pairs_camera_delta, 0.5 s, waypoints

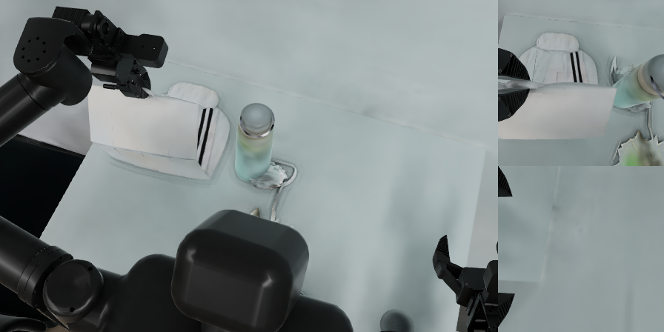R 411 128 1153, 7 -69 72, 100 5 -6, 94. L -215 -154 1240, 26 34 90, -26 93 -27, 9. Camera 2011, 0 -52 -86

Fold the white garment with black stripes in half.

L: position x=+8 y=-22 z=+22 rotation rx=+0.5 ry=+0.2 rz=+0.4 grip=-9
